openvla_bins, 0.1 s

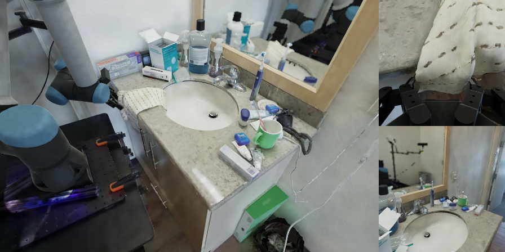R -345 -115 985, 50 47 73, 36 65 -67, 66. Camera 561, 1 -72 -70

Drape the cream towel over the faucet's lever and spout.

128 127 123 127 125 131 78
